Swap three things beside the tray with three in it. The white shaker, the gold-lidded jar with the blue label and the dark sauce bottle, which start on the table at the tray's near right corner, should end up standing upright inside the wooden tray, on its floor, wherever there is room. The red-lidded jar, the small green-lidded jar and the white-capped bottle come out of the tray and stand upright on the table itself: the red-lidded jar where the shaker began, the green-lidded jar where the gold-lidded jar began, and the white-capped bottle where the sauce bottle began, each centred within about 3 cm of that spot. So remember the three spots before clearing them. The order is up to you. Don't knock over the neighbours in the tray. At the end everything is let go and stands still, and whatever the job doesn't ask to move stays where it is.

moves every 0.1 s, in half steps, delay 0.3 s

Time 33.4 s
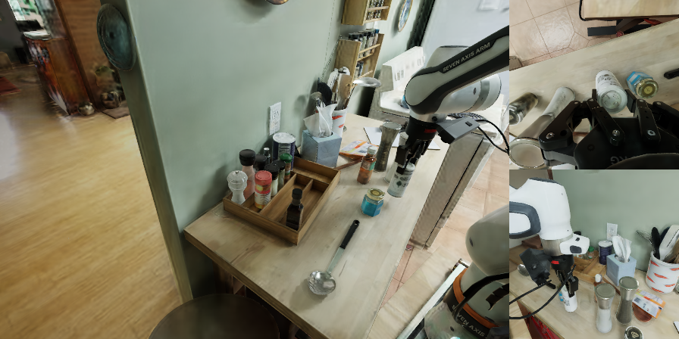C534 R618614418500600500416500445050e623494311

R489498508
R479492515
R444478535500502500490
R411468551498506501490
R375462570497512500490
R350462583496516498490
R339470591496520498490
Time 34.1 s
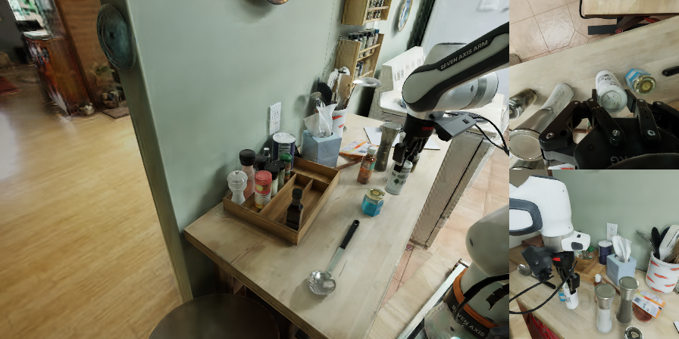C534 R616613419500600501417501444050e623494311

R334478595496524498490
R335490596496526498490
R335498599493526497490
R338512597493524497490
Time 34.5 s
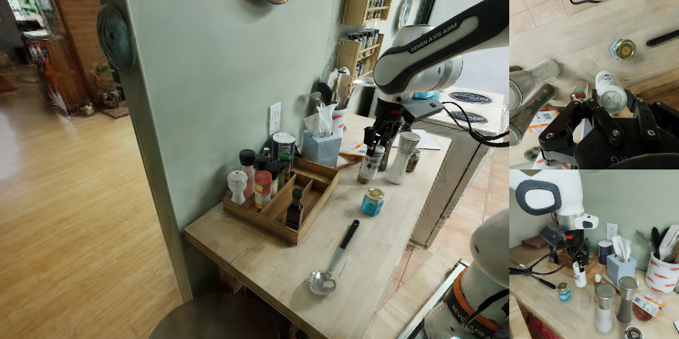C534 R593604430499600502414500448050e618494319

R338522597495524496490
R352538589496520498490
R365550580496518498490
R400562562496514498490
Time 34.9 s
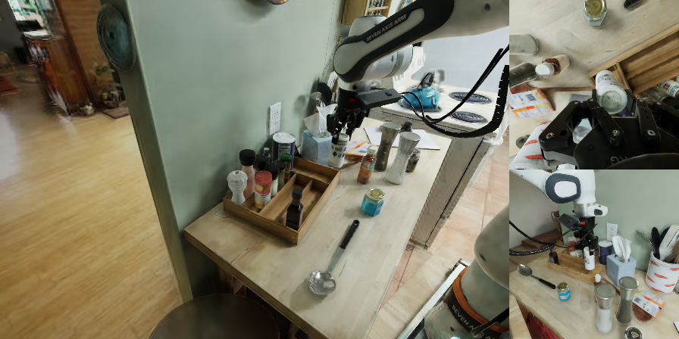C534 R569600441499600501410500456050e609495333

R426568548496512498490
R457578533496510498490
R476586525499508498490
R484582519502508499490
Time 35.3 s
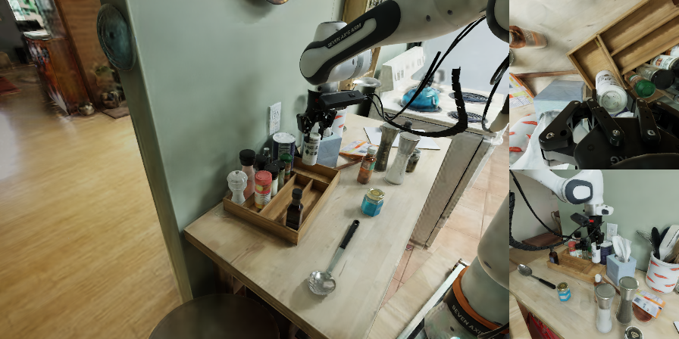C534 R551606450499600500408500460050e599499347

R487576517503508500490
R488562511503508500490
R489552508503508500490
R489540505504506502490
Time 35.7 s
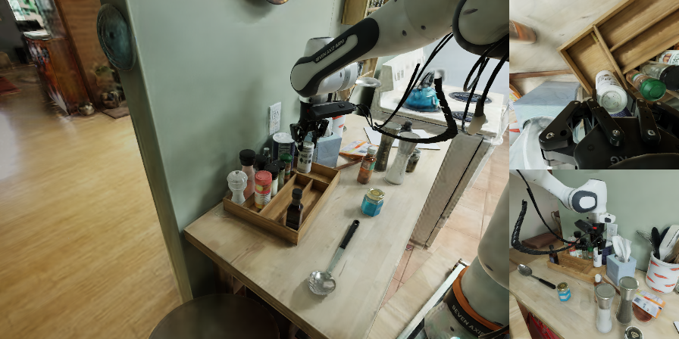C534 R548616453501600498408500461050e595503353

R489534505504506502490
R497522502504506502490
R504514499503506500490
R506512498503506500490
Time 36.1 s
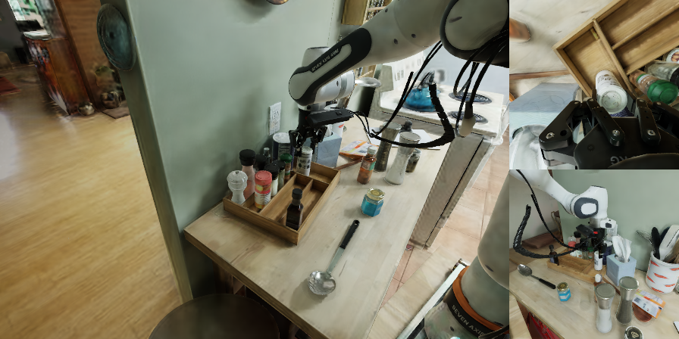C534 R548621454501600498408500461050e593505356

R505512496503506500490
R503512498503506500490
R503512498503506500490
R503512498503506500490
R503512498503506500490
R503510498503506500490
R503508498
R502504499
R502504499
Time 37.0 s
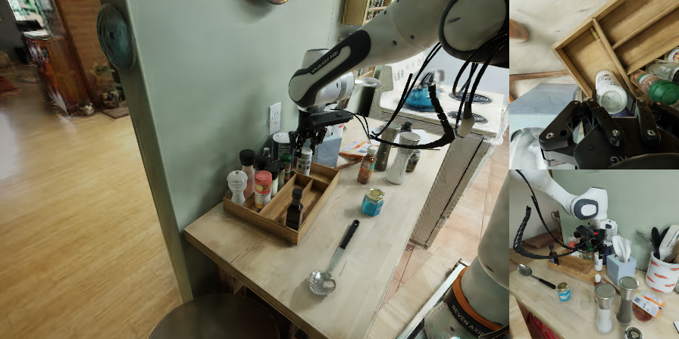C534 R548622454501600498407500462050e593505356

R500504497
R500504497
R500504497
R502504499
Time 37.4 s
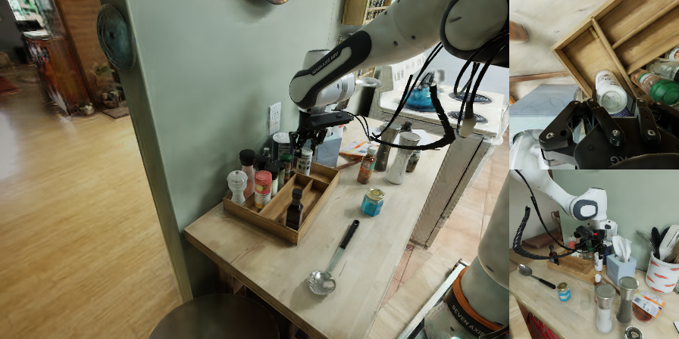C534 R548622454500600499407500464050e593505356

R502504499
R502504499500500500524
R502504499500500500524
R502504499500500500524
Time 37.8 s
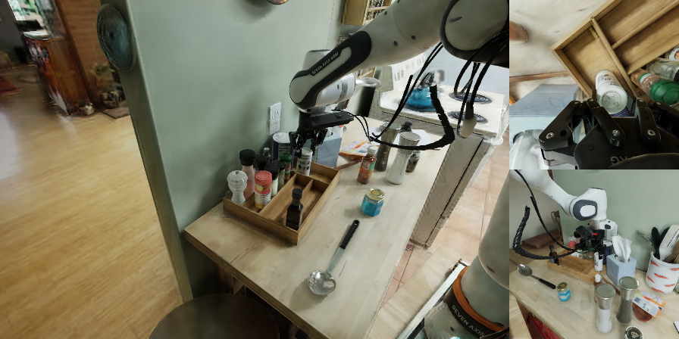C534 R548622454500600500407500464050e593505356

R498500501500500500517
R495482504501500502508
R495468506
R494444505
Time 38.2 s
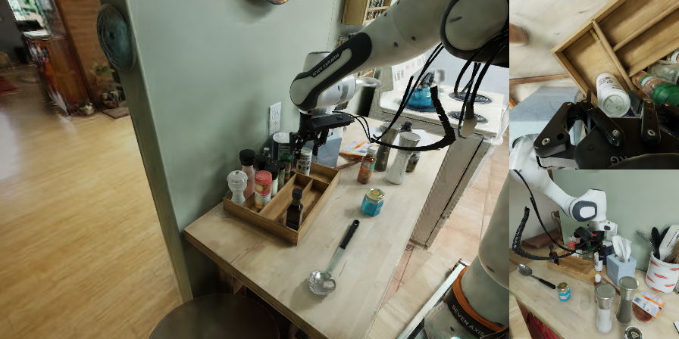C534 R549624453501600499407500464070e593505355

R492422503
R484412484500500500492
R475410466499502498491
R463414435503506498494
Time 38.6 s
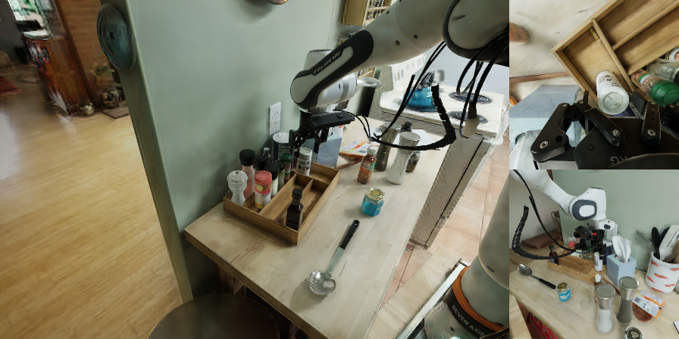C534 R548621453500600500407500464074e594504354

R456420411506510498500
R453430383513514498500
R455436365517518500500
R453446366523520501500
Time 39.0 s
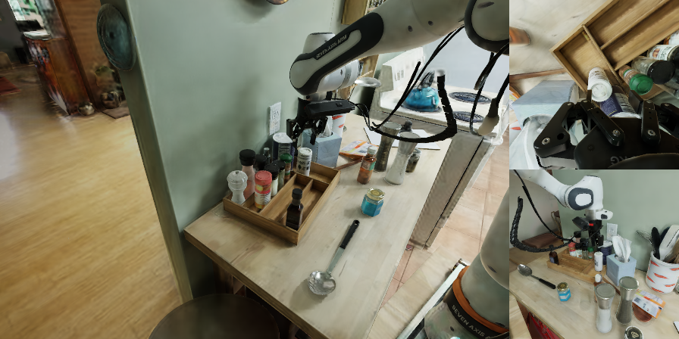C534 R544611451498600502406499466065e596501350

R456456374524522502500
R453470391524520502500
R449480406524518502500
R443492428521516502500
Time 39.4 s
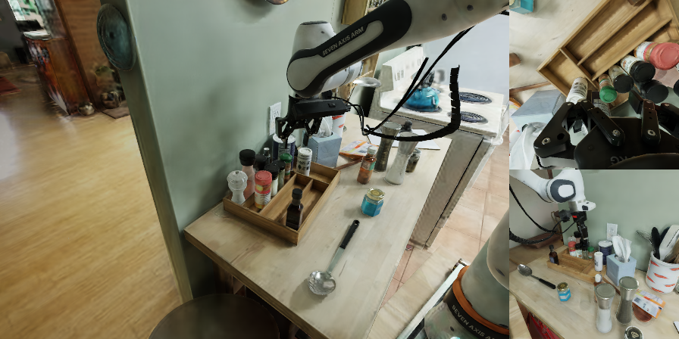C534 R533601432497599510403500476065e602496335

R435500444518514502500
R431510466514512499500
R426518482514510499500
R430530501512508499500
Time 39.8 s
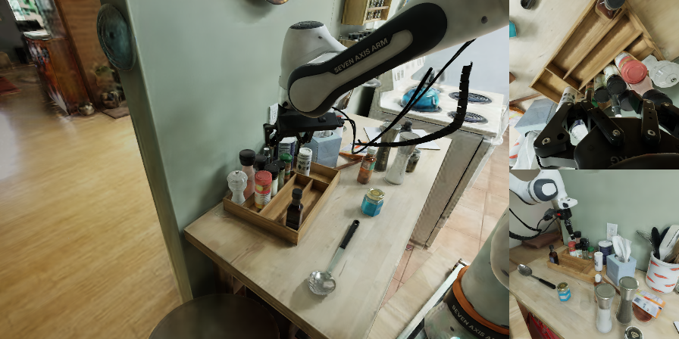C534 R523599417496598520401499485065e606494326

R432540515509506499500
R449540522505504496500
R463538524
R475522523
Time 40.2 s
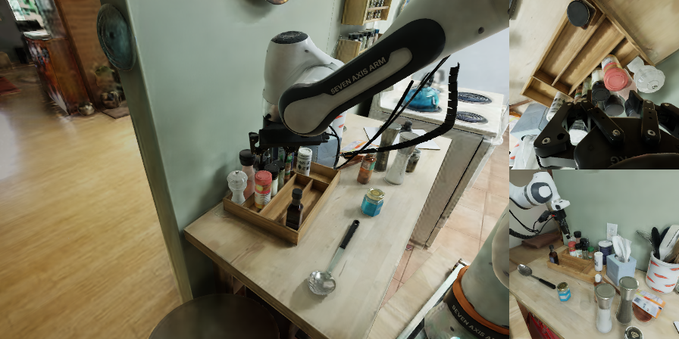C534 R514603411496597526400499490065e603494326

R480508520
R484496519
R486490518
R486490518
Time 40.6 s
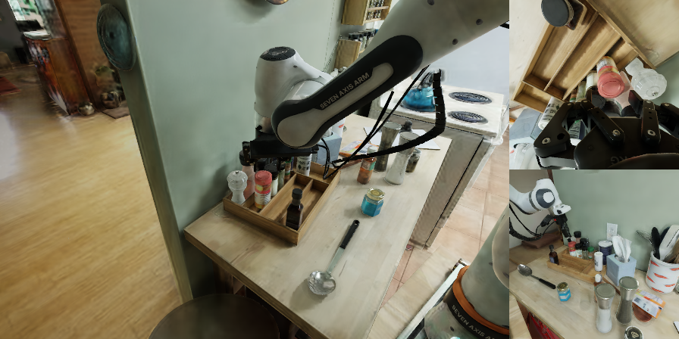C534 R510609412497597526400499492065e599496331

R487492517
R489494513
R494498509
R499500506
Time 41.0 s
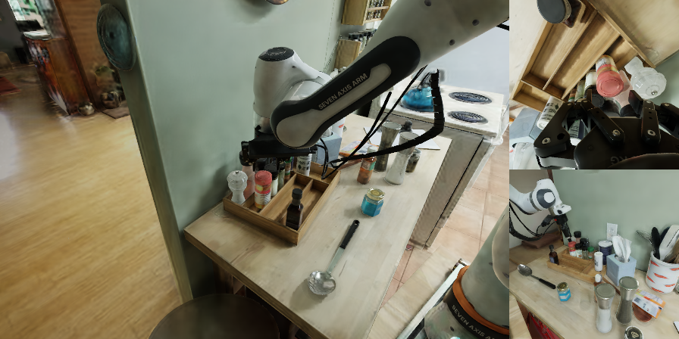C534 R510609413497596527400499492065e598496331

R504502502
R506500501
R504500499
R503498498
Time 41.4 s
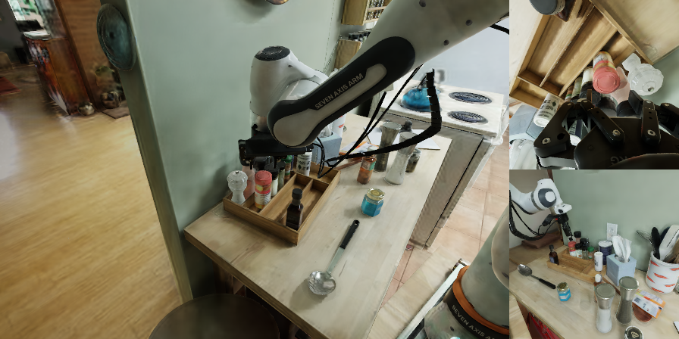C534 R508608414497596528400500491065e597496332

hold
hold
hold
hold
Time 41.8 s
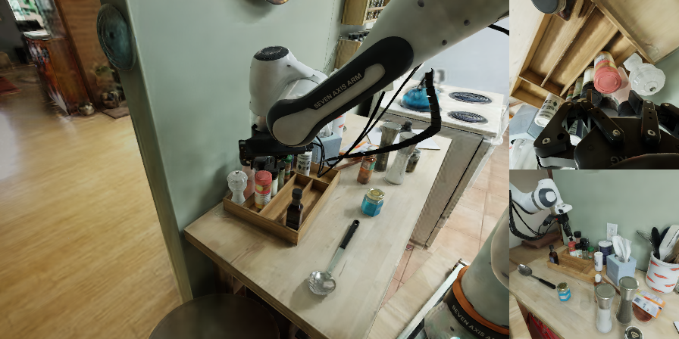C534 R508608414498596527400500492065e597496333

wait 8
R502512499
R500528500
R500544500
R497560500
R493562500
R490558503
R490546503
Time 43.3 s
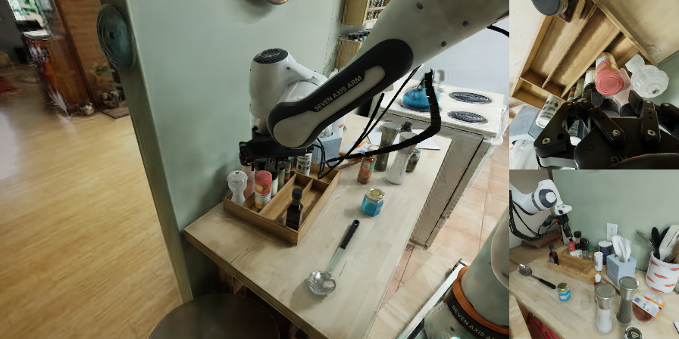C534 R509610414500596527400502492065e596497333

R491536504499498506500
R494526505502498506460
R494518505502498506460
R494514505501498504460
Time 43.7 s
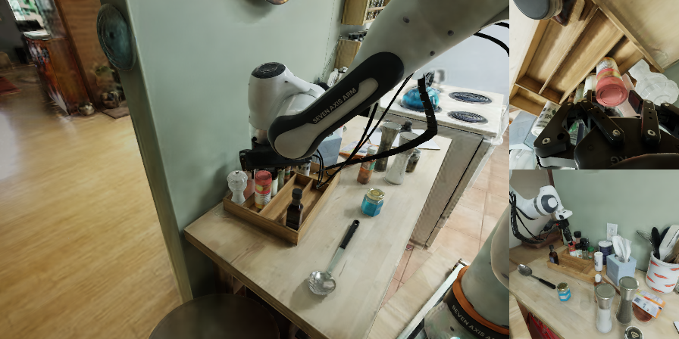C534 R509617414500596527400503492065e594498336

R495514504501498504460
R495514504501498504460
R495512504501498504460
R496500501
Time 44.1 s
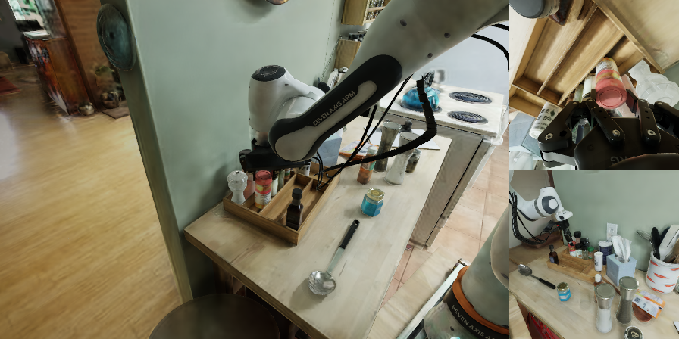C534 R509618414500596527400502492053e593498336

R497488500
R498456497
R498426494
R497410492
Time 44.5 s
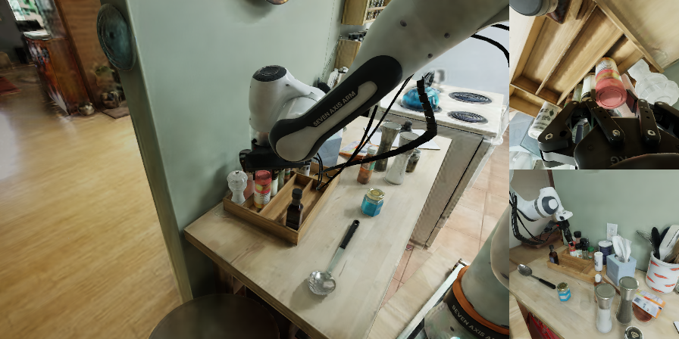C534 R508618414499596528400501492053e594498336

R497402492
R496422491
R493444490
R492466489
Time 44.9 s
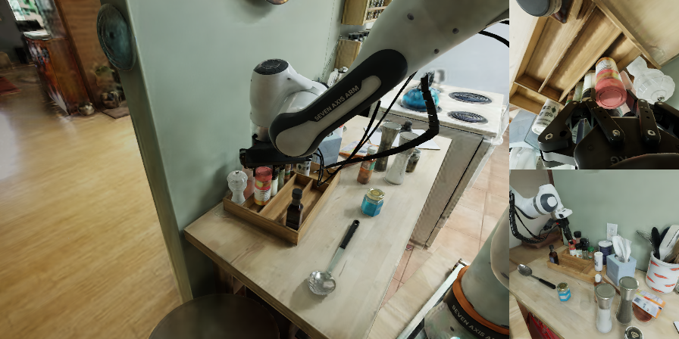C534 R509614414498596528400500492053e595497335

R495478489493496497490
R496482488493496497490
R496482488495496496490
R496482491
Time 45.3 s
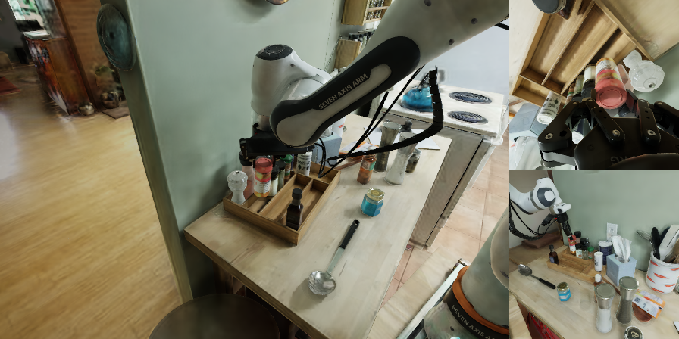C534 R509607415497595530400499493053e598496331

R497486492
R499492496
hold
hold
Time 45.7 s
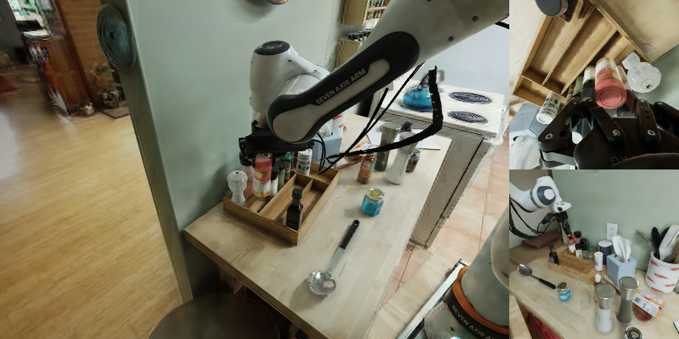C534 R508605414498596528400500491053e598496331

hold
hold
R505496489
R506490478
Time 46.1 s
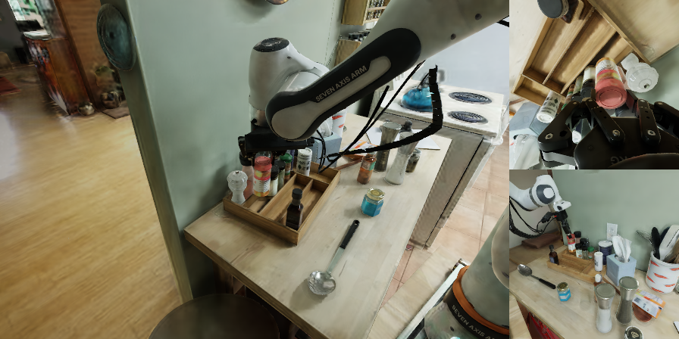C534 R508604413498596527400500491053e598496330

R525484462
R542478452
R583474455501496502490
R618472465501492502490
R656472481501488502490
R682472497502484503490
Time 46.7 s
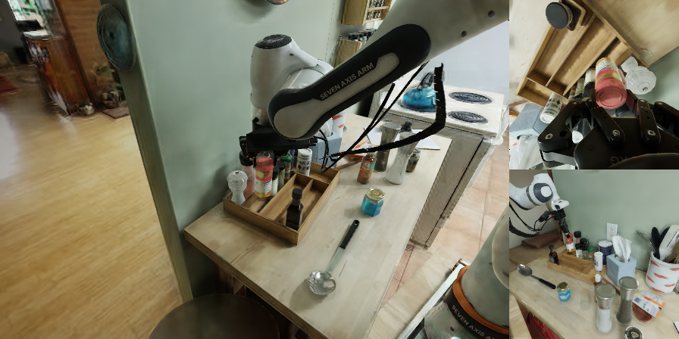C534 R510602410498596527400501491053e601495327

R693474509502480503490
R695474510504476505490
R689476512504472505490
R683478511504468505490
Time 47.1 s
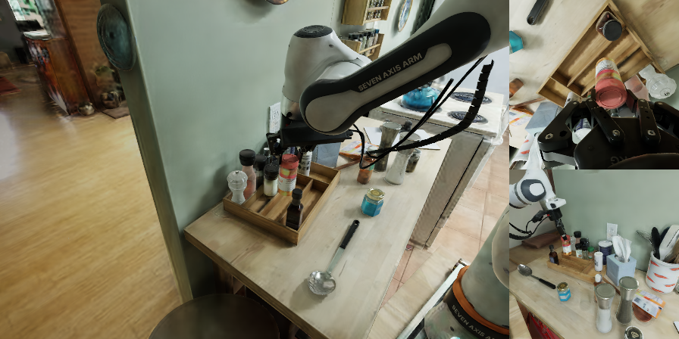C534 R530598408498597525401502484053e614494316

R681480512504466505490
R681480512504466505490
R681484515505466504490
R681486515507468503490
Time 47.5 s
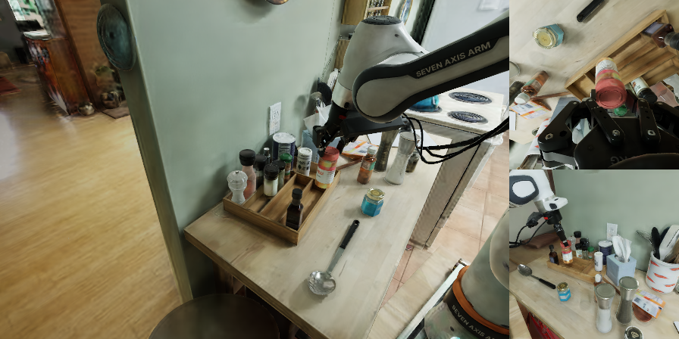C534 R555595412494597524404501473053e628496305

R671496515507470500490
R661504515507474500490
R638518514506478498490
R621530514506482498490
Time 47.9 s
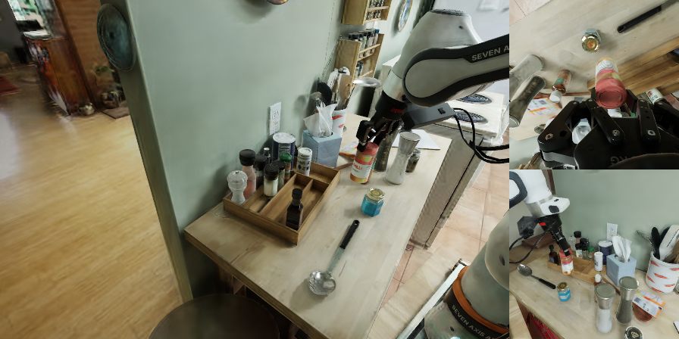C534 R586592415487597522411498455053e641502294

R601548514505484496490
R587564514505488496490
R568582515505490496490
R553598519506494495490
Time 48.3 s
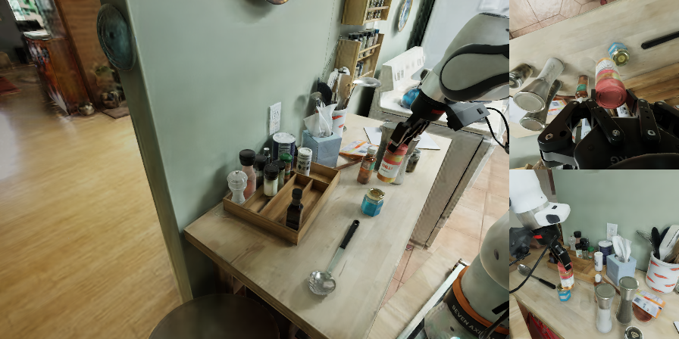C534 R607594417483596521416498445053e646506290

R537604518505496494490
R527602517505498494490
R517584517505498494490
R511570519505498494490
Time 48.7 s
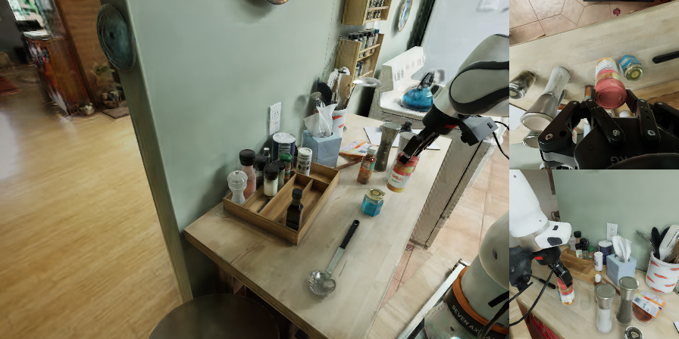C534 R616605417481596520420496441053e647505292

R508552519505500494490
R508540519506500495490
R507530517506500495490e500492534
R509522516508500497490
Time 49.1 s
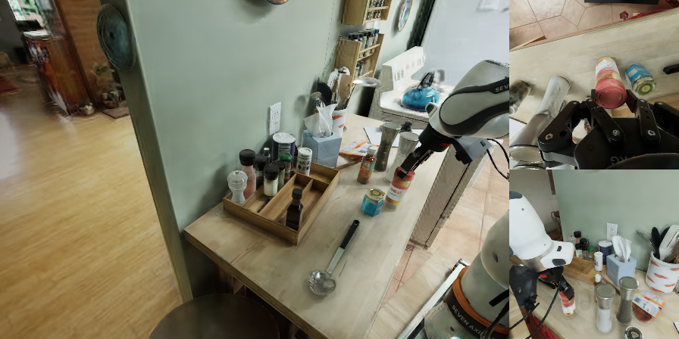C534 R618616417481596519420497440053e645502299

R503510510506500498490
R499506506
R501506504
R501506504
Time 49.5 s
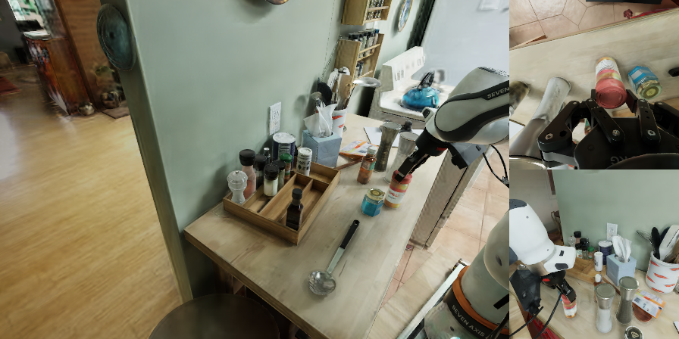C534 R618620418482596520421498439053e645501303

R501506504
R501506504
R501506504
R501506504
R500506503
R501506502
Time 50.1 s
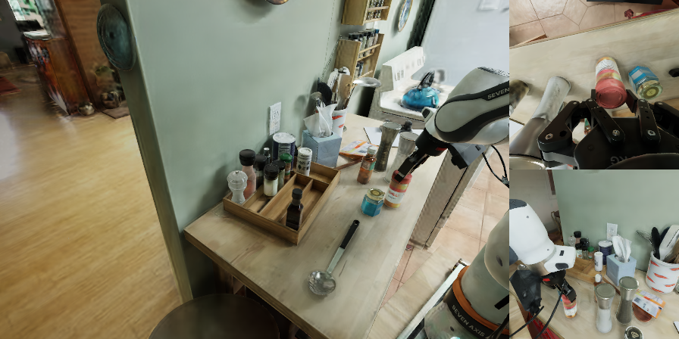C534 R618620418482596520421498438053e645501303

R500504500
R500504500
R500504497
R500504497
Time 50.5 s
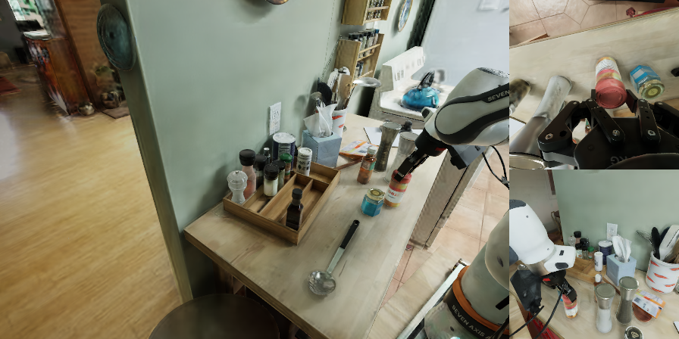C534 R618620419483596521421500439053e645501304

R500504497499502498524
R500504497499502498524
R500504497499500498524
R501502502500500500518
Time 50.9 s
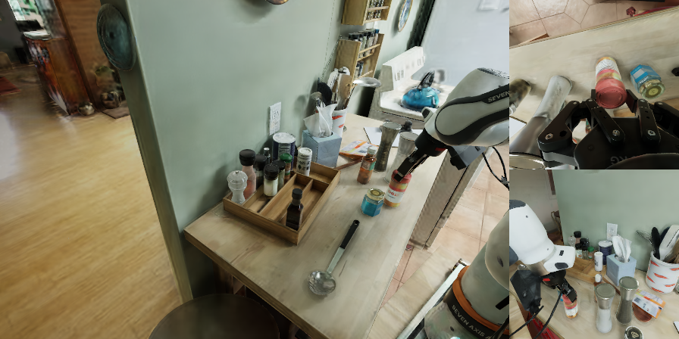C534 R618620419483596522420500439053e645501304

R504486505502500499509
R504472505
R501454504
R500438503
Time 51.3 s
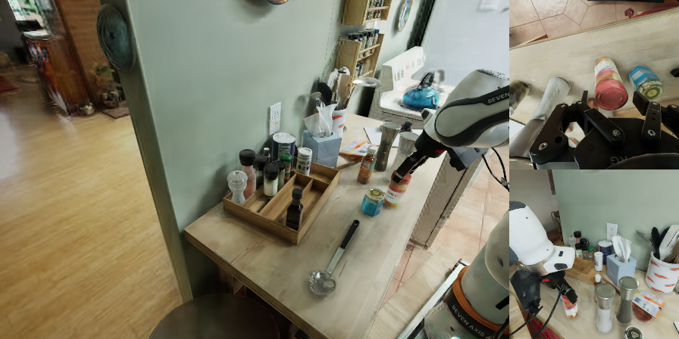C534 R617621418483596521420499439077e645501304

R487428492496494495500
R476424483493490493500
R462434475489480488500
R453444469487474485500
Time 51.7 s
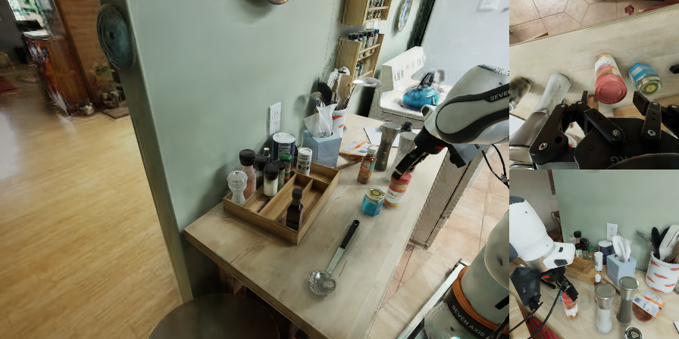C534 R616617419483596522421500439078e646502301

R444466466484468482500
R435480465480462480500
R434502466479458478500
R435518468478454476500
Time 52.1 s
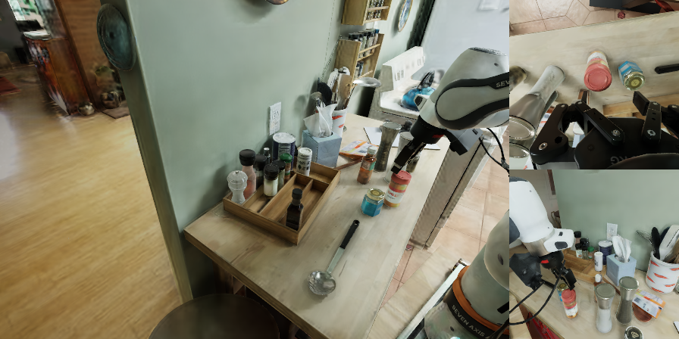C534 R611610416487598517427502432078e647503298

R448536476481460477500
R461546484483466480500
R481546494487476485500
R494542502493484490500
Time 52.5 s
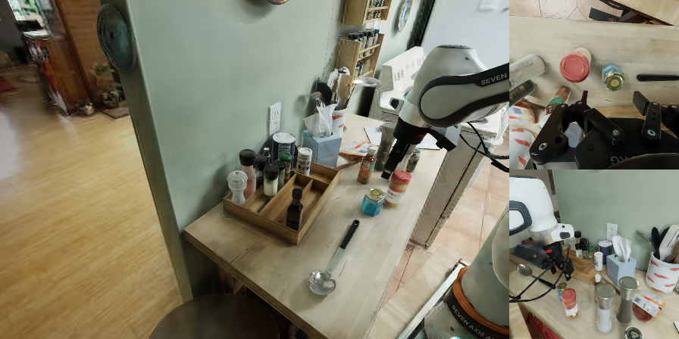C534 R600612410493600507441501419078e647502303

R500524510496490495500
R503510510499494498500
R500500507498494501500
R499494508498494501500
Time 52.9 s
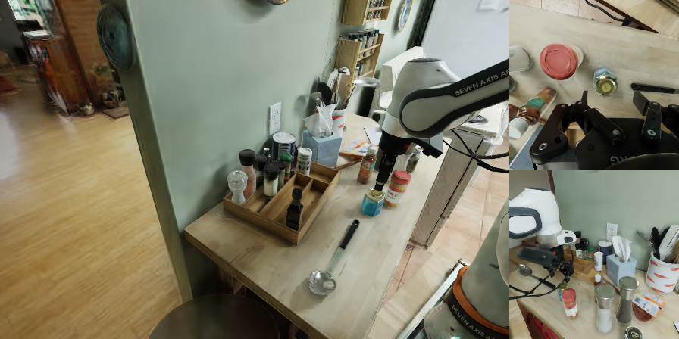C534 R596619407499600501449501414078e642499310

R499492508498494501500
R497492507
R497494507
R498496504
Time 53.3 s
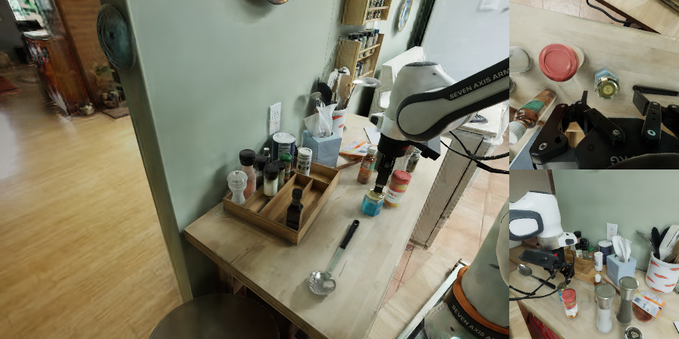C534 R596621407501600501450501414078e640498312

hold
hold
hold
R499500496
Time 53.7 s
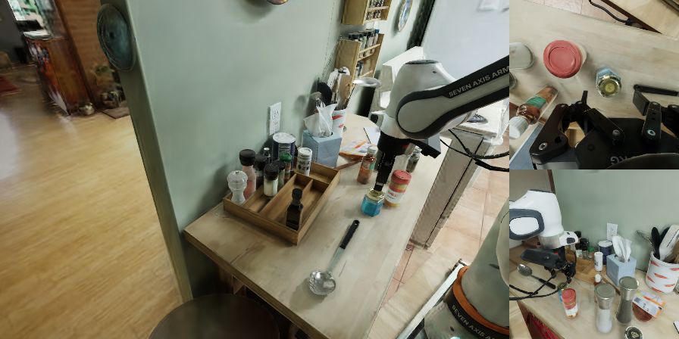C534 R596620409500600501452501412078e640498313

R501498494
R501498494
hold
hold
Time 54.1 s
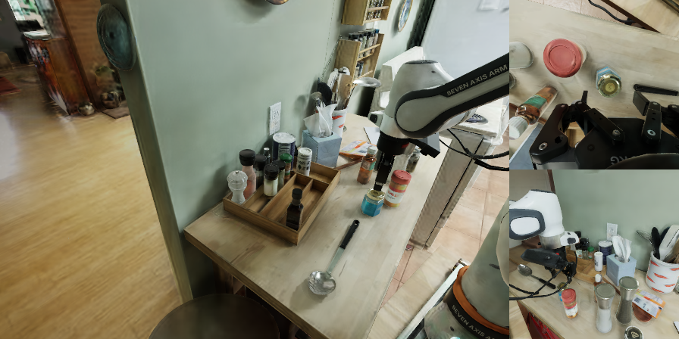C534 R596620409500600500452500412078e639497313

hold
hold
R498512497
R498524494
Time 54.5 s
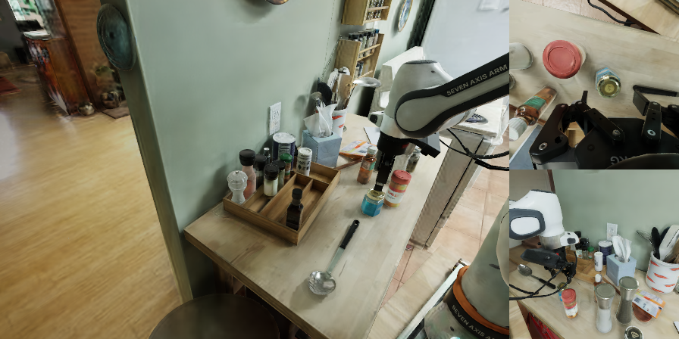C534 R596621408501600500452500412078e639497314

R500542493
R500556493
R498560497
R497556500
R498546501
R500536503
R497526502504500502460
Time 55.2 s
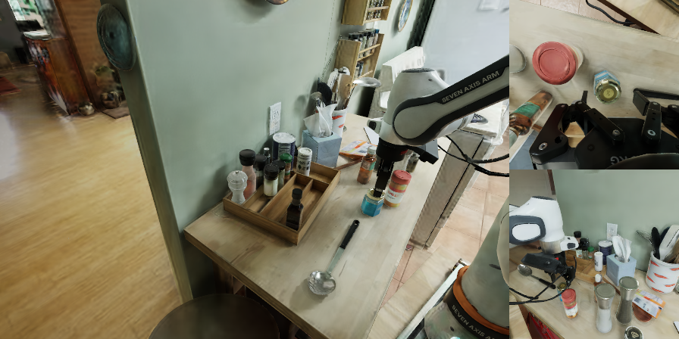C534 R596626407501600499452499413078e637497316

R497518502502500503460
R496514501502500503460
R496512501504500505460
R497510502505500504460
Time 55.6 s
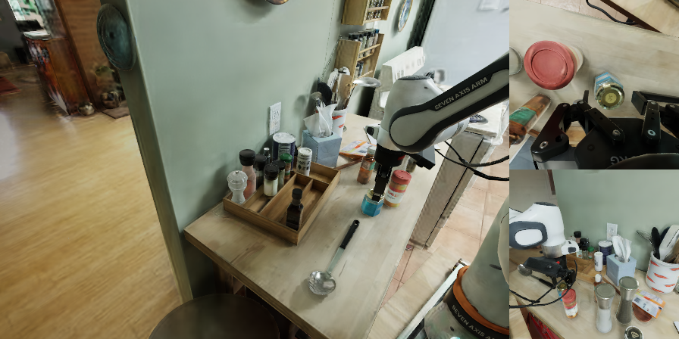C534 R596629407502600498451500413074e635496319

R497510500502500503460
R499500496501500502460
R499492496501498502460
R499468496
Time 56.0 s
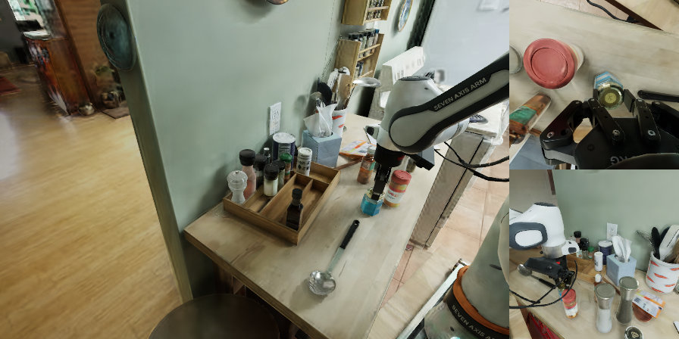C534 R596630408501600499451500413048e635496320

R499444496
R501434494
R503430498
R507444500
R507460500
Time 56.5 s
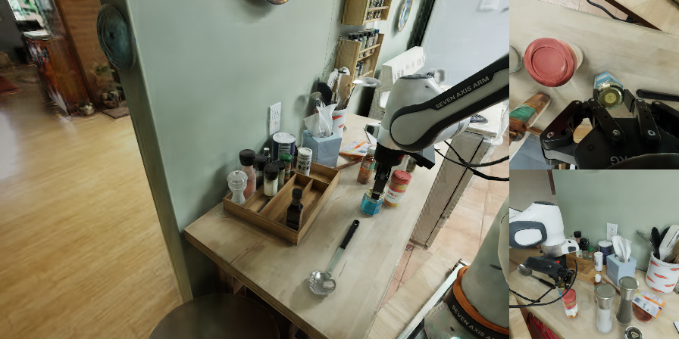C534 R595628407500600499452499412048e636496318

R509474499
R509480499
R510482500
R510482500
